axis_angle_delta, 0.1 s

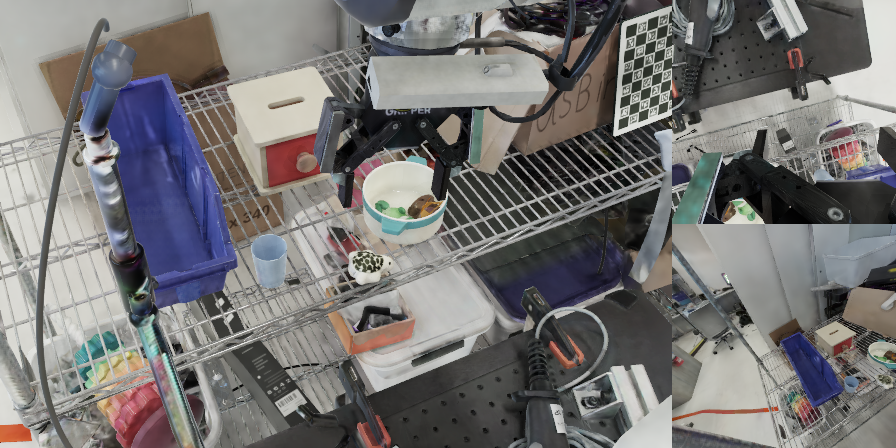R 359 103 333, -15 14 -98, 17 98 12, 88. Camera -109 351 856, 64 -26 -73, -38 -93 0

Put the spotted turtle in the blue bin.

position: 0.7 -0.3 -0.9; rotation: -0.05 -0.11 0.99 3.3
